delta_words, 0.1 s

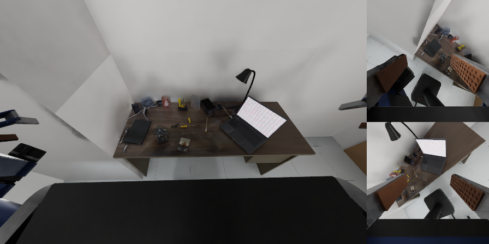R 511 297 240, -12 83 54, 72 45 -53, 75. L -529 296 220, -1 82 58, 80 -34 49, 75. Base. Camera 861, -3 78 62, 100 4 0

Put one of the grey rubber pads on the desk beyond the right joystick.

R right 0 tipaway 0 L right 0 B508493500
